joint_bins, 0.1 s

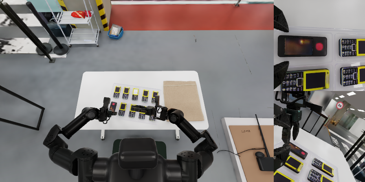R joints -25 -42 44 -104 -91 34 10, 413 48 166, 26 93 -27, 49 -37 -79, 41. L joints -33 61 -50 -110 108 47 53, 407 251 31, 34 -5 -94, -14 -99 0, 67. Camera 66 -10 1243, 42 3 -91, 3 -100 -2

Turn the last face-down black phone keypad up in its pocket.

128 128 128 128 128 128 128 113 129 127 127 129 126 128 126 184
